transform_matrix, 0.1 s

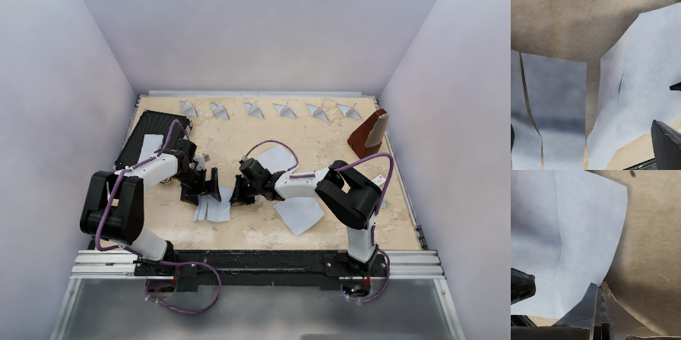R 215 108 15, 14 67 -73, 9 -74 -66, 0. L 220 193 29, 0 -36 -93, 4 -93 36, 87. Camera -106 21 856, 48 0 -88, 0 -100 0
right matrix: 0.986 0.089 0.144 0.215 -0.031 -0.742 0.670 0.108 0.166 -0.665 -0.728 0.015; gripper: 0.000
left matrix: 0.999 0.038 -0.001 0.220 0.035 -0.932 -0.361 0.193 -0.015 0.361 -0.933 0.029; gripper: 0.087

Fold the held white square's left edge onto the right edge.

right matrix: 0.986 0.080 0.146 0.215 -0.032 -0.772 0.635 0.101 0.163 -0.631 -0.758 0.004
left matrix: 1.000 0.013 0.022 0.221 0.023 -0.794 -0.607 0.184 0.009 0.607 -0.794 0.058
